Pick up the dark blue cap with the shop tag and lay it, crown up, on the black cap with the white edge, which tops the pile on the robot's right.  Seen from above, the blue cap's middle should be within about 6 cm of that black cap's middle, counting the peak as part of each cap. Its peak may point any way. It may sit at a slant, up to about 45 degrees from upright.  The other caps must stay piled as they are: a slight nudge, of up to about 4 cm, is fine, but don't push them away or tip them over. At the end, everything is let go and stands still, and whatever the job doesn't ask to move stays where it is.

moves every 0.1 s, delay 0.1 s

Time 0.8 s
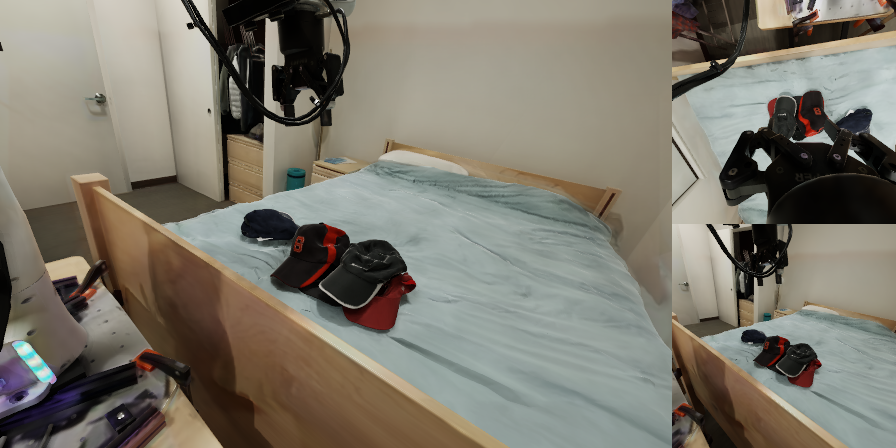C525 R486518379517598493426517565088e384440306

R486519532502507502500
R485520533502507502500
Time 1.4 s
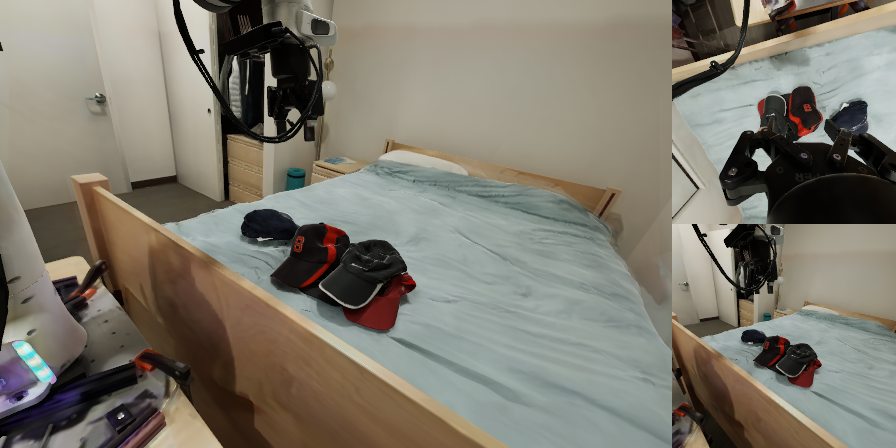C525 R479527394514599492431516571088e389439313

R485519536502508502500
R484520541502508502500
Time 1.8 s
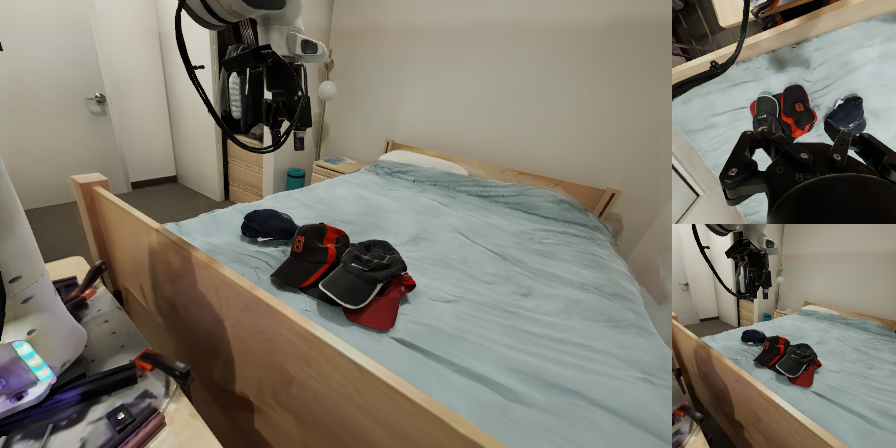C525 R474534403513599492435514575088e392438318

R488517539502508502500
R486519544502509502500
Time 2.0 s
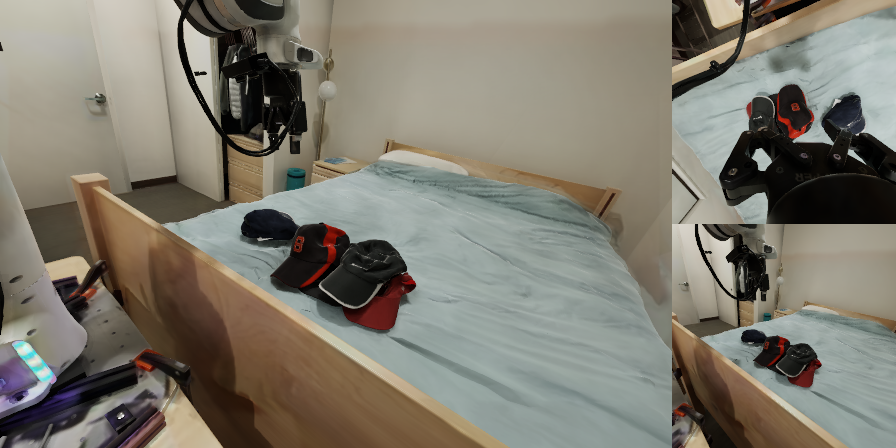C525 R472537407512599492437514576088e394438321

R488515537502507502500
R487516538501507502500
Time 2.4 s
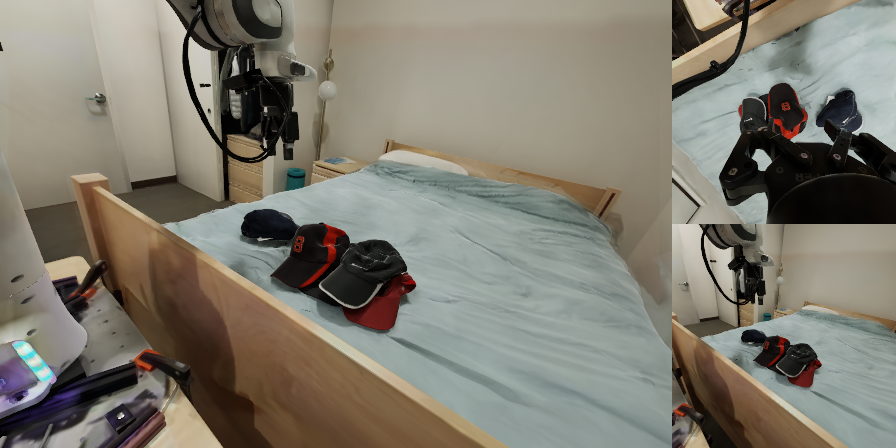C525 R468542417511599492442513580088e398439327

R487516537502507502500
R487518538501507503500
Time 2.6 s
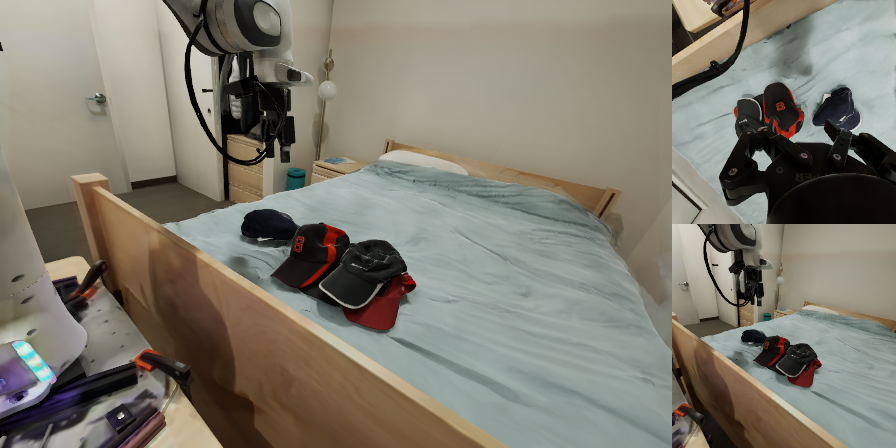C525 R466545422510599492444513582088e400439330

R486519540502508503500
R485520544502509503500
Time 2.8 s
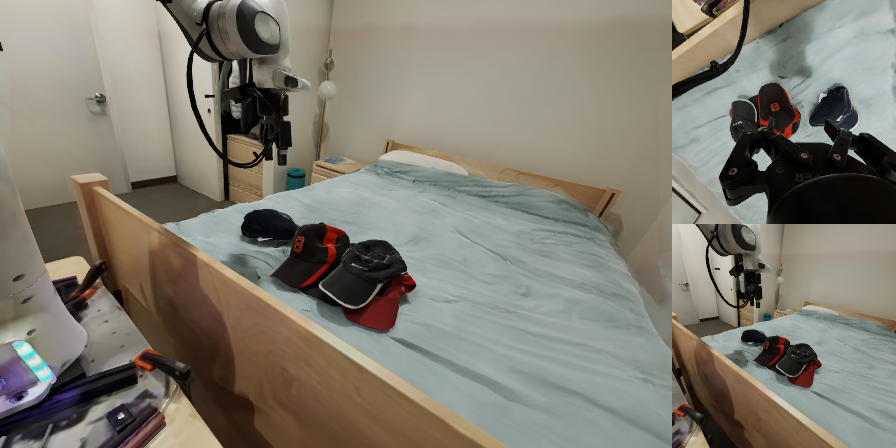C525 R464548426509599492446512583088e402440334

R487517537502508502500
R486518538501508502500
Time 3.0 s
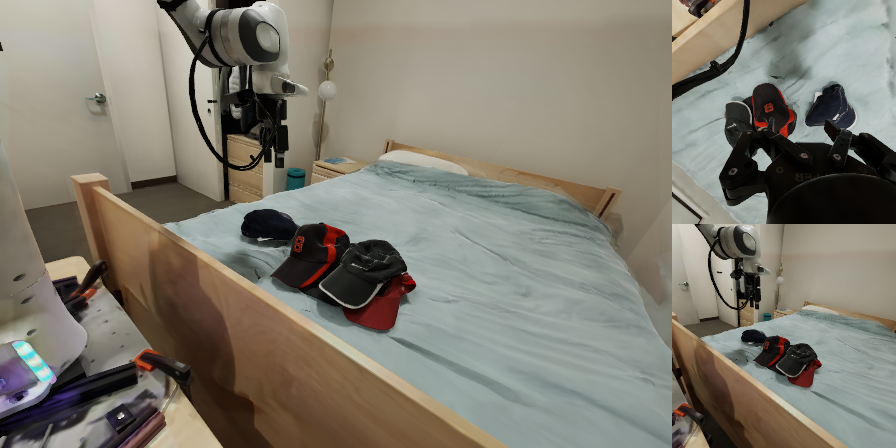C525 R461551431508599492449511585088e404441337

R486519540501508502500
R485521543501508502500
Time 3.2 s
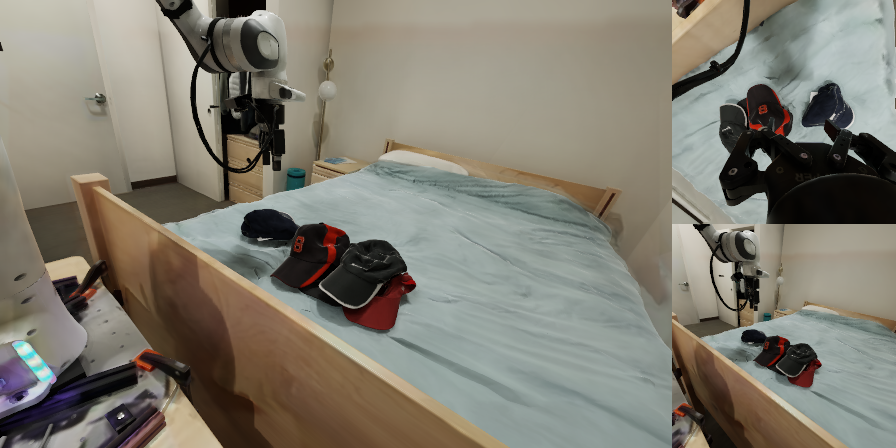C525 R459554436507599492451511587088e406442341

R488518537501507502500
R488520537501507502500
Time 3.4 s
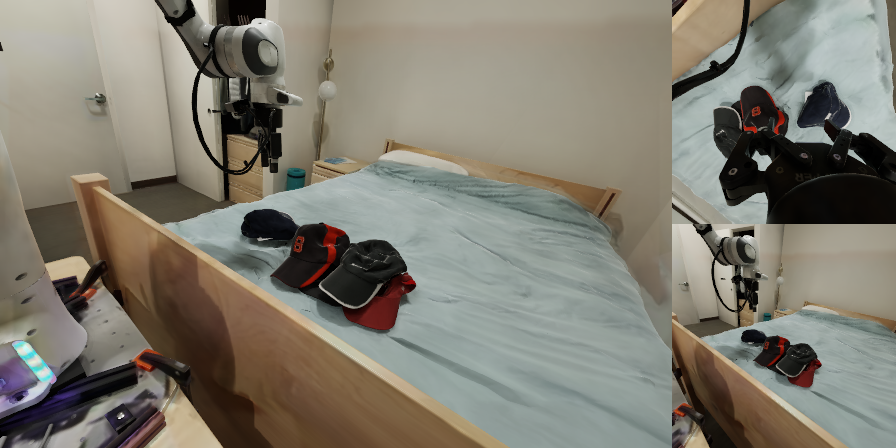C525 R456557441506599492454510588088e408444345

R488522538501508502500
R487523540502508502500
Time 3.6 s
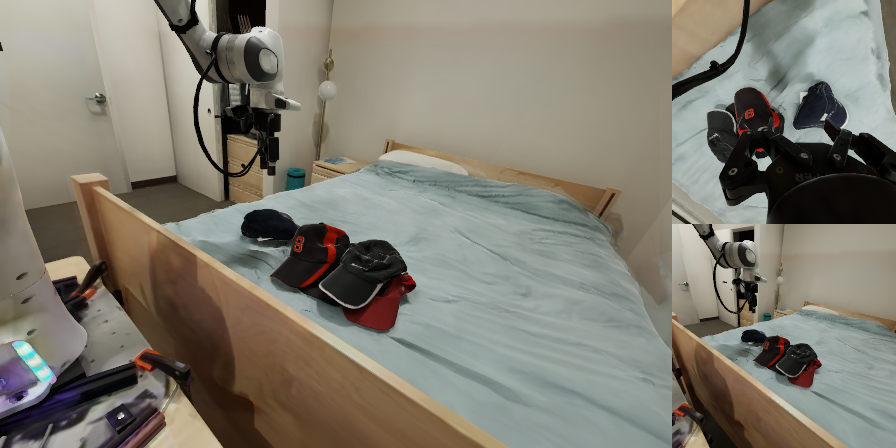C525 R455561445505600492456509589088e410446349

R489520536501507501500
R490519532501507501500
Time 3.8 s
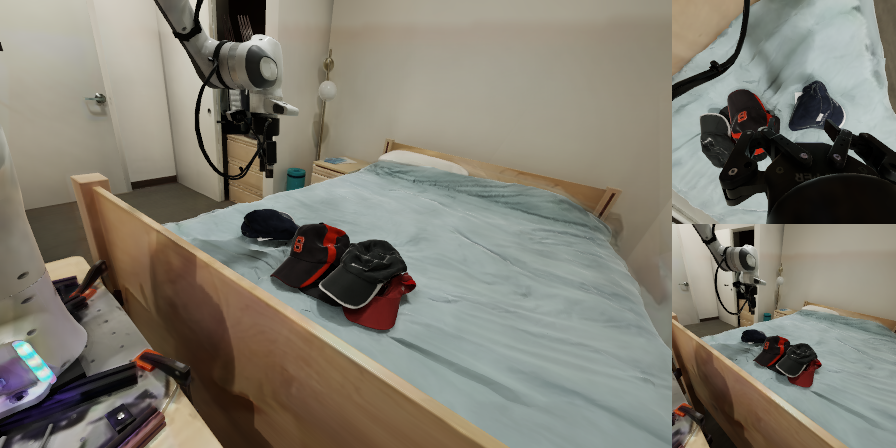C525 R452564450504600492459508591088e411448353

R493517528501506501500
R495515525501506501500
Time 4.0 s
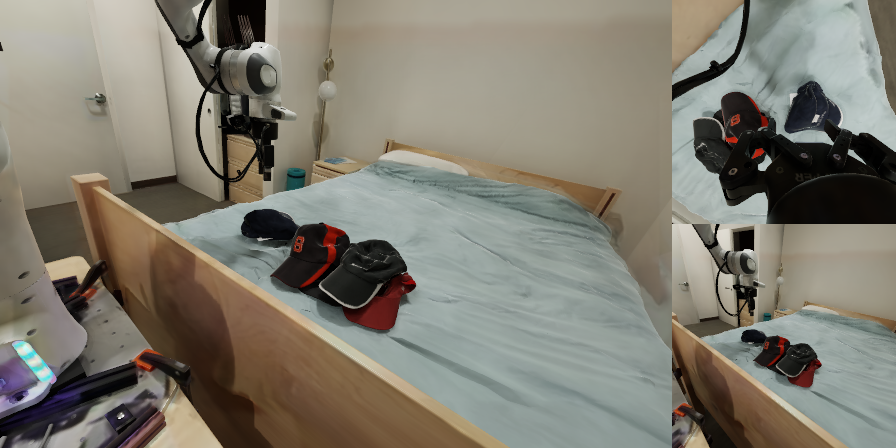C525 R450567454503600493461508592088e413450356

R496513522501505500500
R496511520501504500500
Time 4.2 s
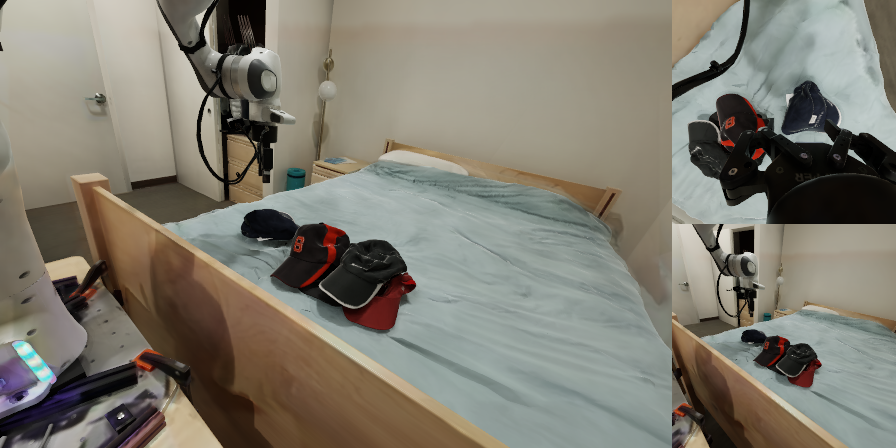C525 R450570456502600493463508593088e414451359

R497508517501504500500
R497506515501503500500
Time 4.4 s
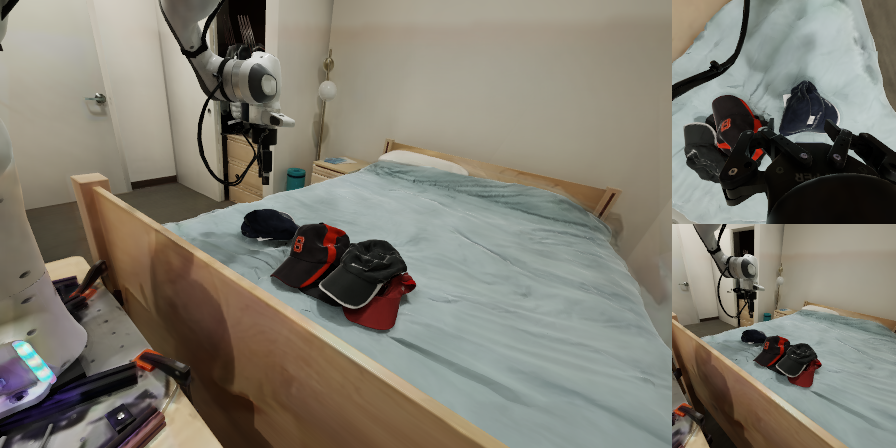C525 R449572458502600493464507593088e414453360

R498505514501503500500
R498505513501503500500
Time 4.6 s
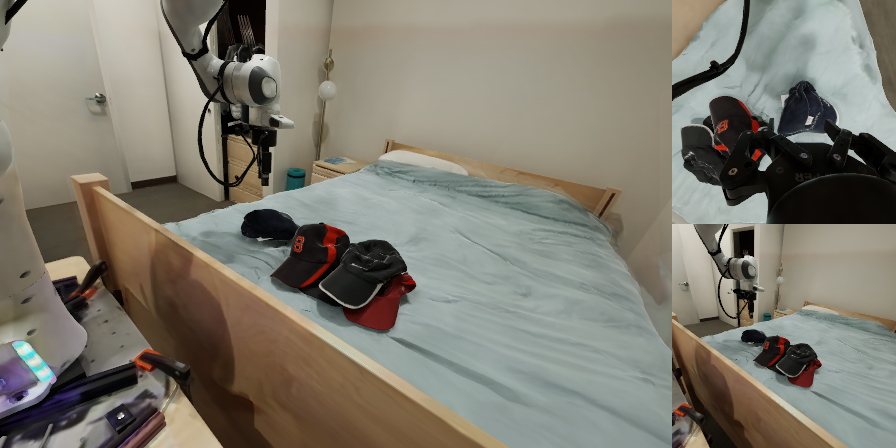C525 R448573460502600493465507593088e415453362

R498506513501503500500
R498504512500503500500
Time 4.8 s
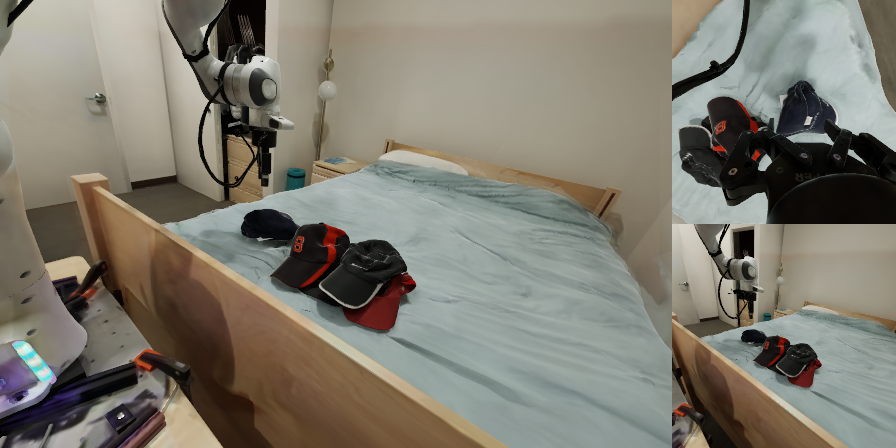C525 R448574461501600493466507594088e415454362

R499503510
R500501508
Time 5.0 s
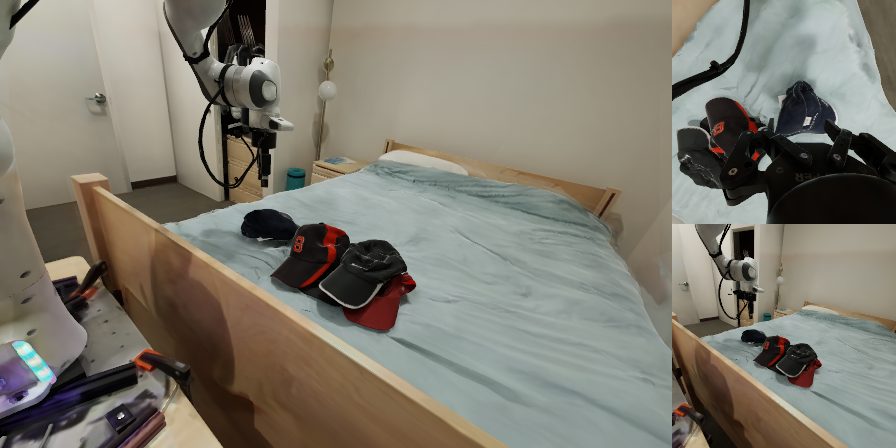C525 R448575462501600493466507594088e415455363

R500499506
R500498505
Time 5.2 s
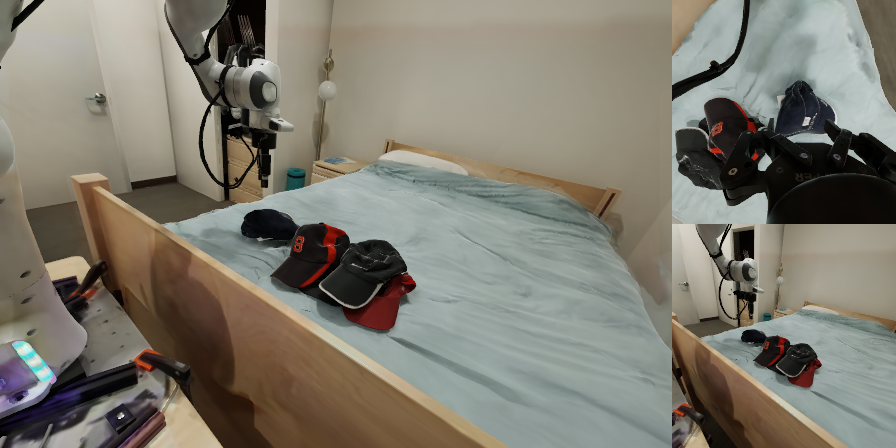C525 R447575462501600493467506594088e415455364

R500498504
R500499503
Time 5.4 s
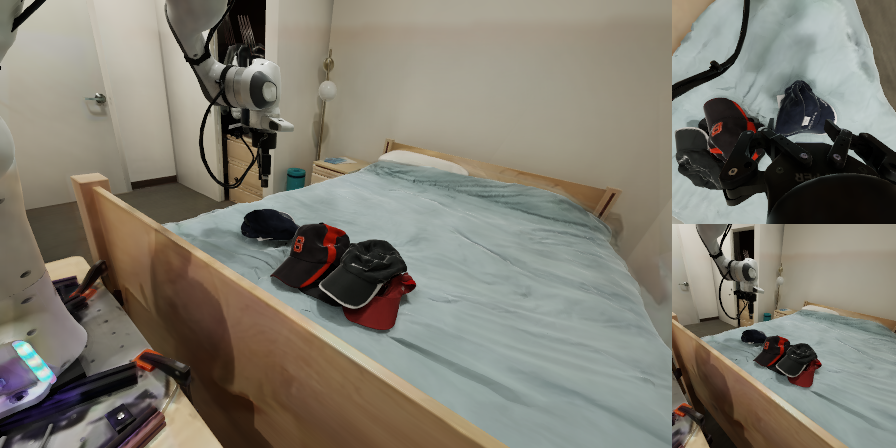C525 R447575463501600494467506594088e415455364

hold
hold
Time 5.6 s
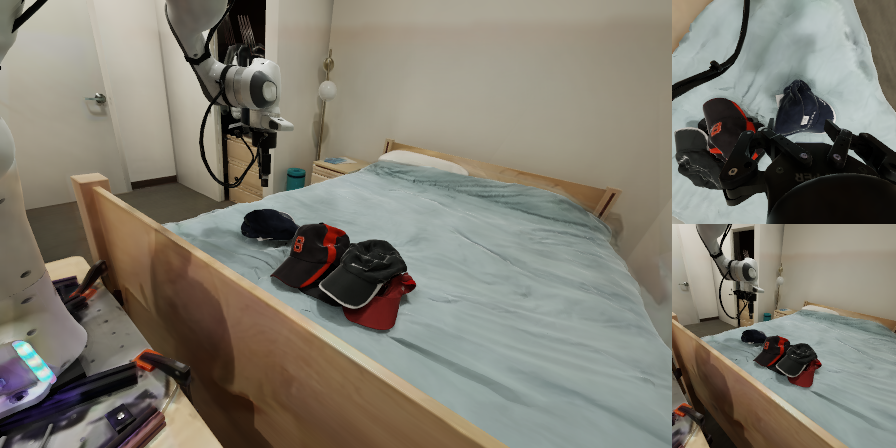C525 R447575463501600494468506595088e415455364

hold
hold
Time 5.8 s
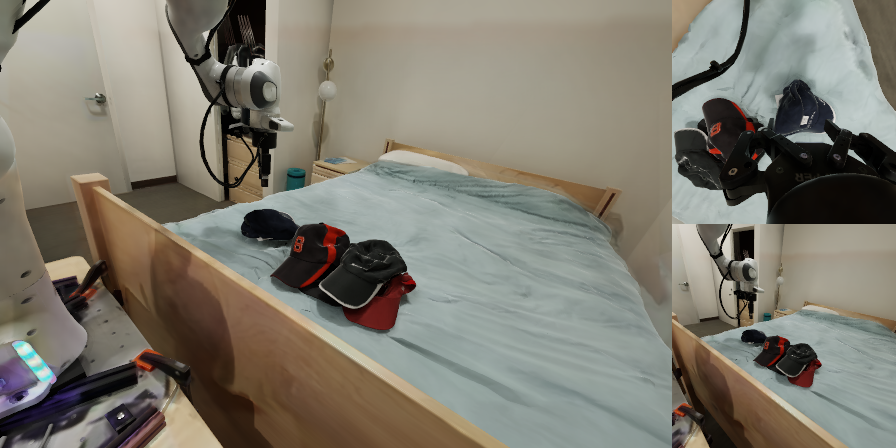C525 R447575464501600494468506595088e416456364

hold
hold
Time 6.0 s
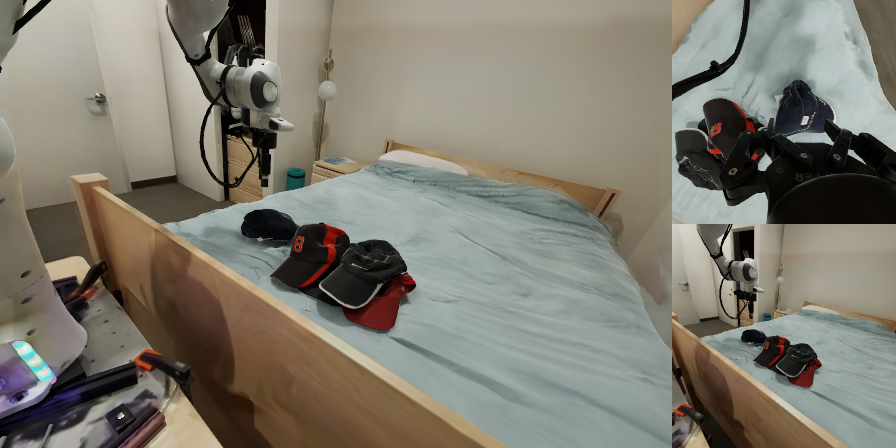C525 R447575464501600494468506595088e416456365

hold
R499514498
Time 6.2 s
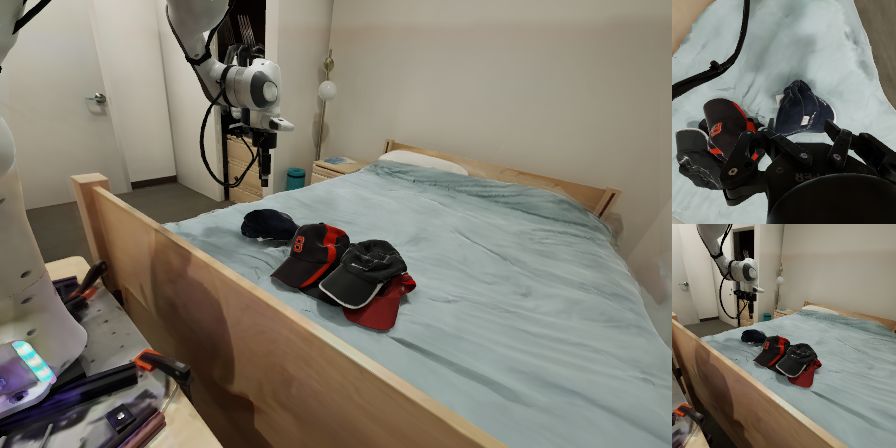C525 R447575463501600493468507595088e416456365

R498529497500499499500
R497534497
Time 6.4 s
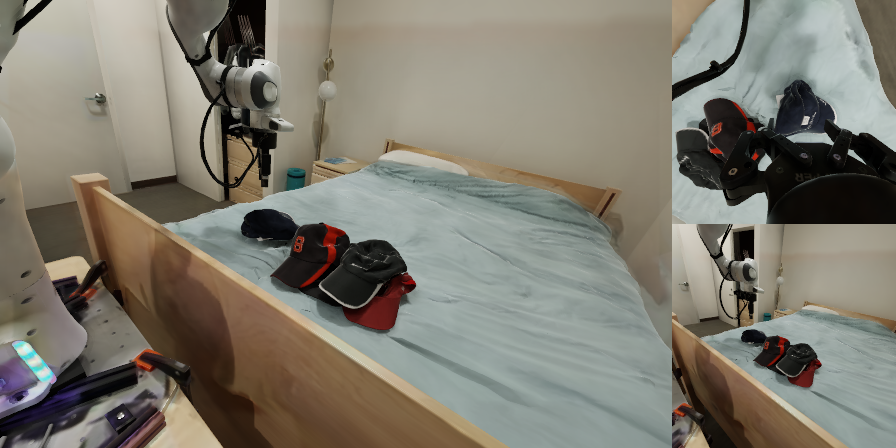C525 R447576463501600493468507594088e416456365

R498542498
R499545497
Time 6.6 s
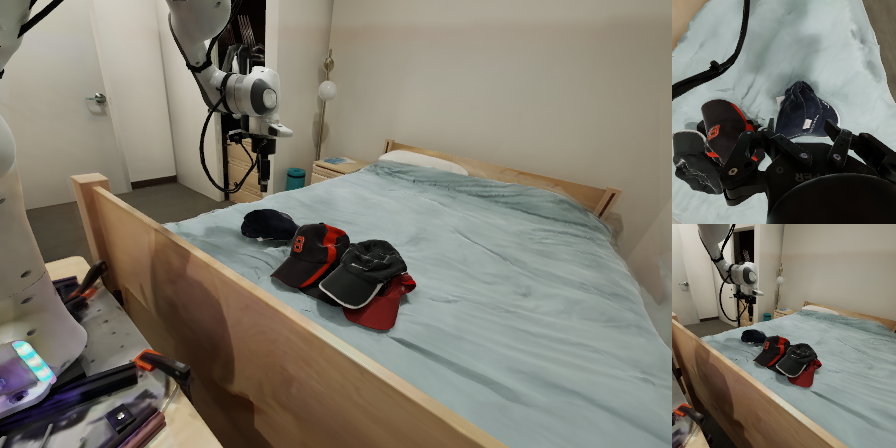C525 R447581463501600492468508594088e417458367

R500544497503499499500
R501533497503499499500
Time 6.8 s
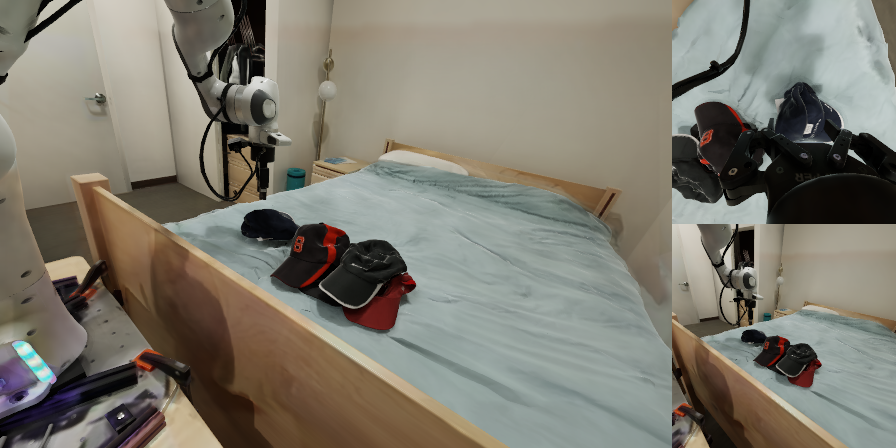C525 R446587463501600491467508594088e418460369

R502528497
R502523497
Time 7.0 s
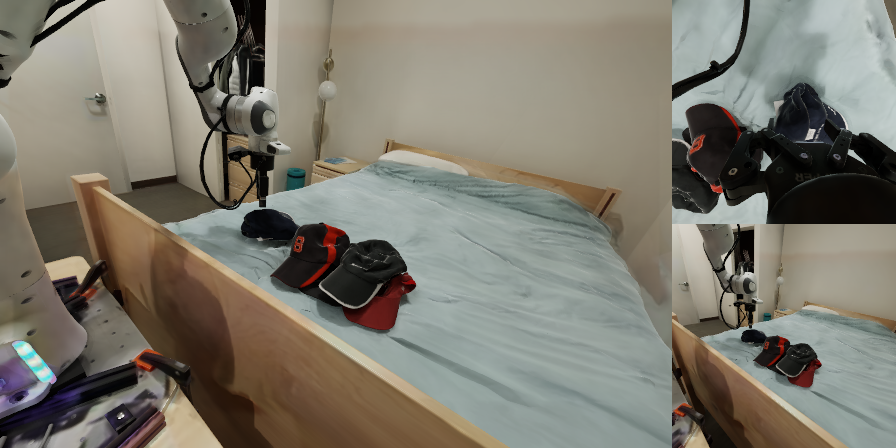C525 R446593462501600492467508594088e419462371

R502520497
R502519497
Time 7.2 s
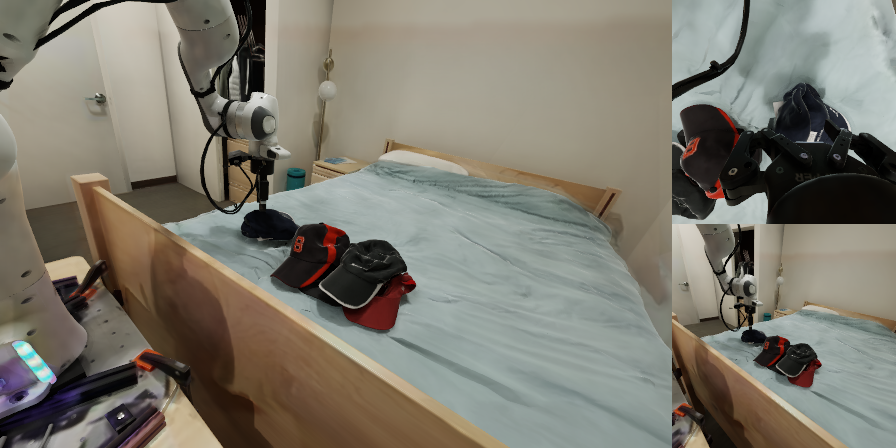C525 R446596462501600492467508594088e420464372

R502516497
R502514497
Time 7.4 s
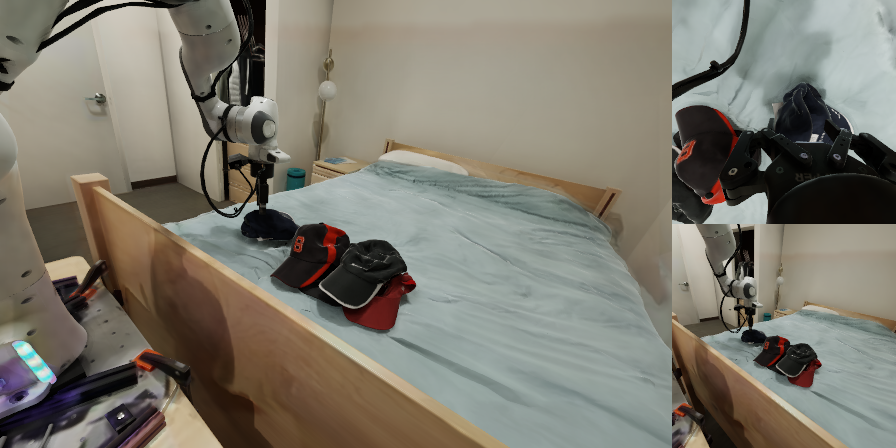C525 R446599462501600492466508594088e420465373

R502512497
R502511497
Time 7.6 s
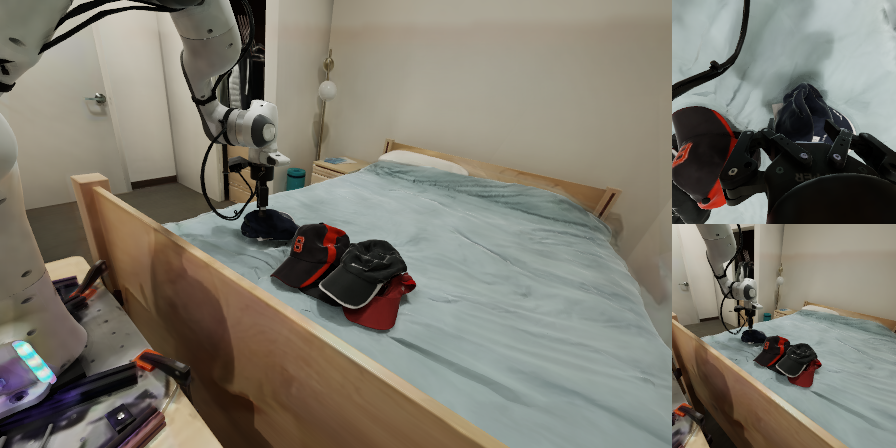C525 R446601462501600492466508594088e420466374

R502511497
R502510497
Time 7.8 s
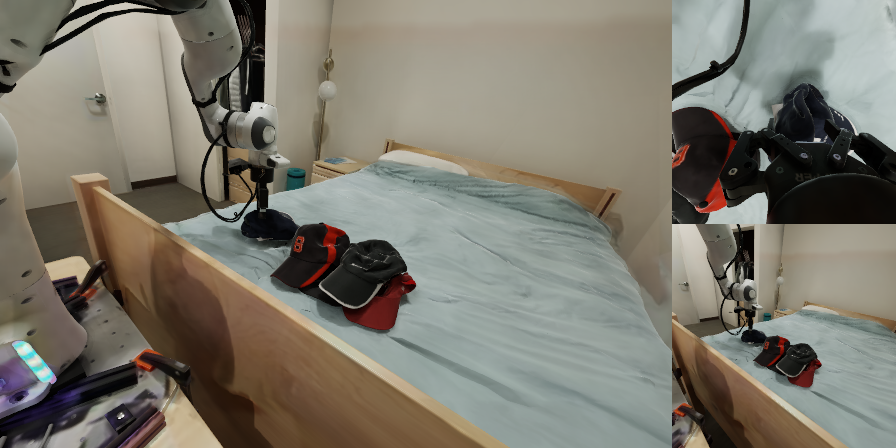C525 R446602462501600492466508594088e421466375

R502507497
R502505497
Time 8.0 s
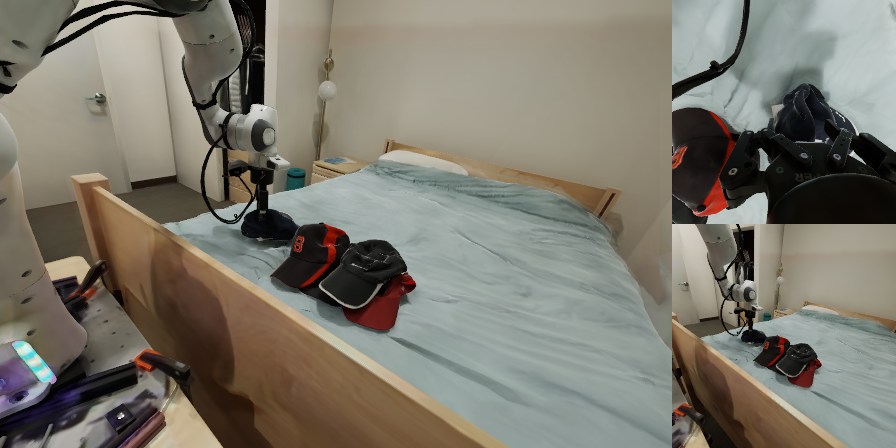C525 R446604462501600492466508594088e421467375

R502502498
R502501498
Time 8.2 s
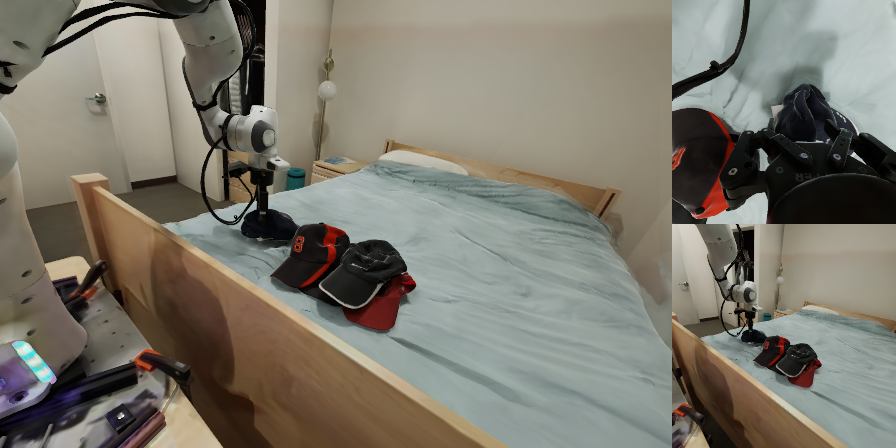C525 R446604462501600492466508594088e421467375

R502501498
R502501498
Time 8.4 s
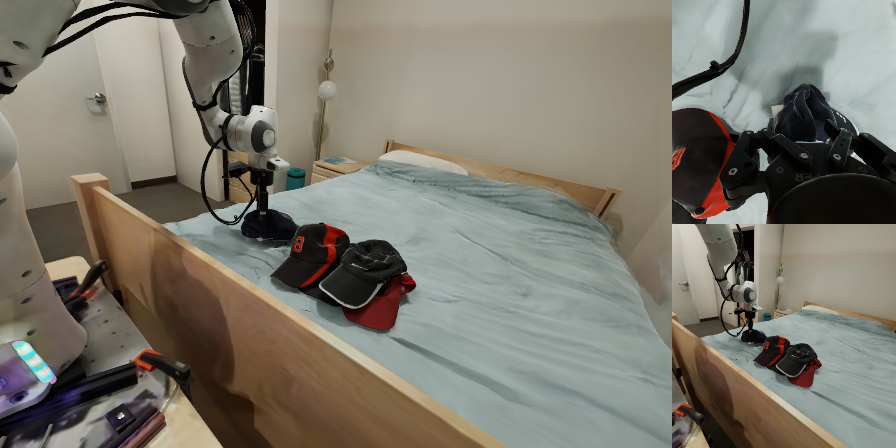C525 R446604462501600492466508594088e421467375

R501501497
R500500496
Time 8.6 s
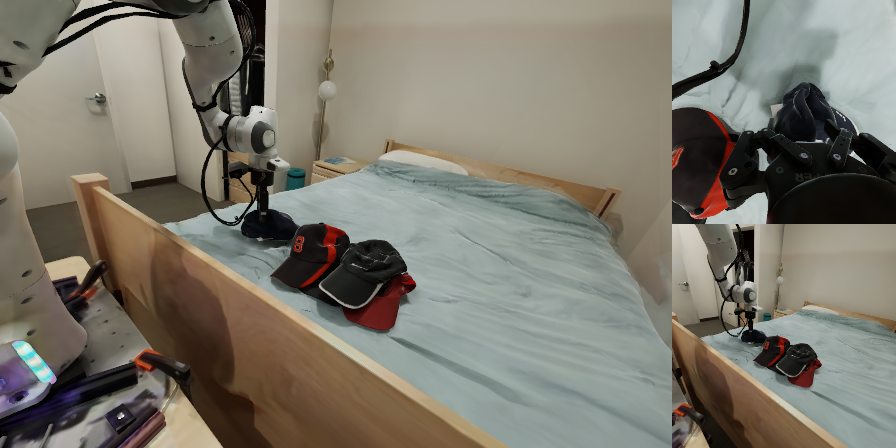C525 R447605462502600493467507594088e421467375

R500499497
R500497497
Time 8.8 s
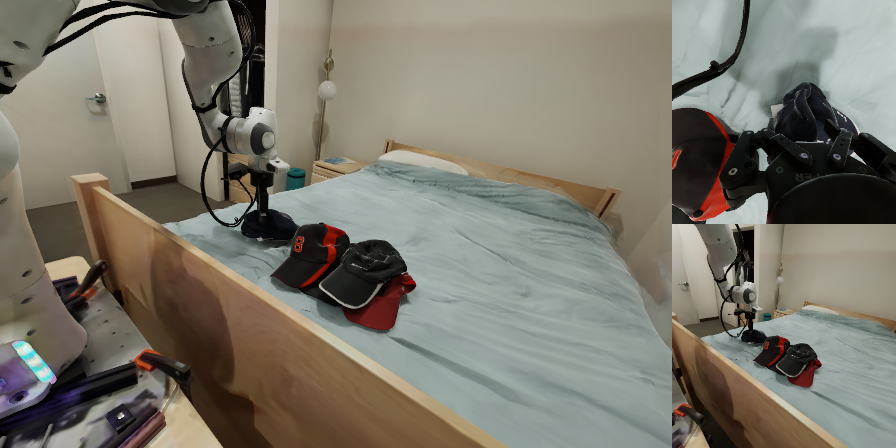C525 R447605462502600494467506594088e421467375

R500496498
R500496498
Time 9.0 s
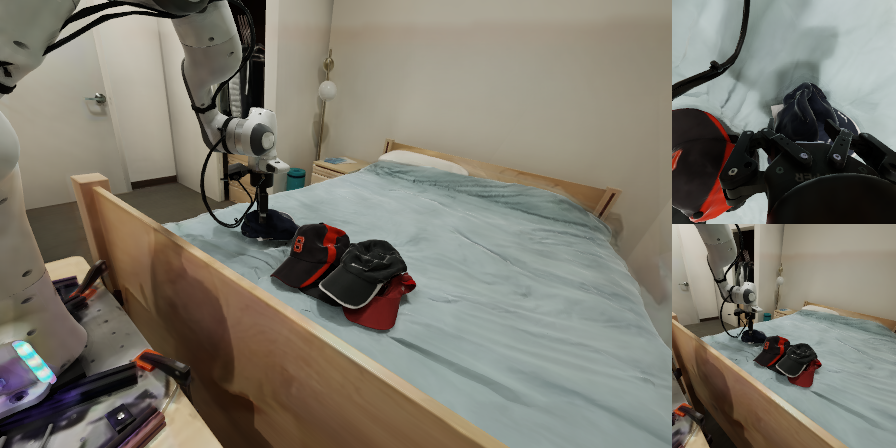C525 R447605462502600494467506594088e421467375

R500497499
hold
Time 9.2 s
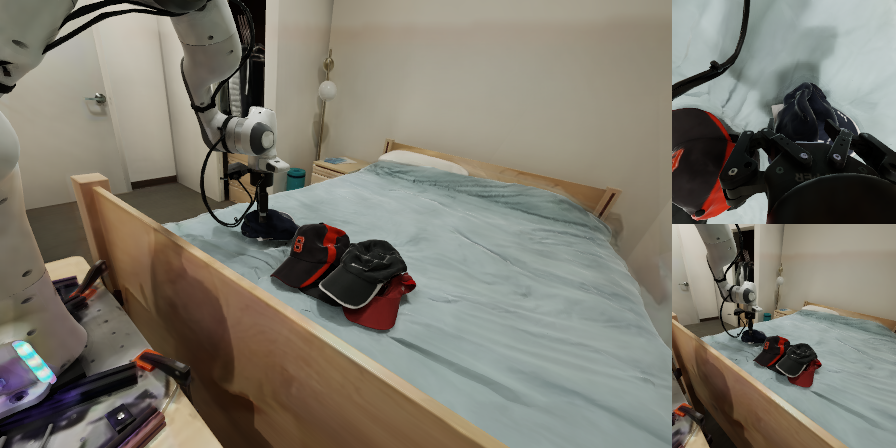C525 R447605461502600494467506594088e420467375

hold
hold
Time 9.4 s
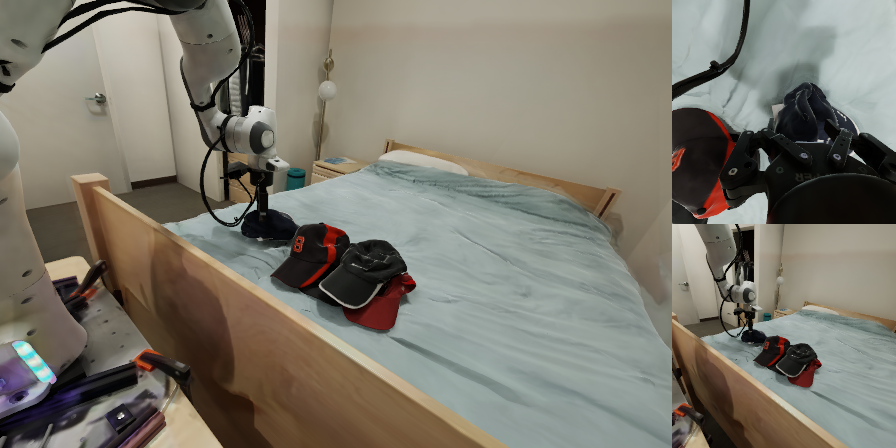C525 R447604461502600494467506594088e420466375

hold
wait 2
R500500500500500500460
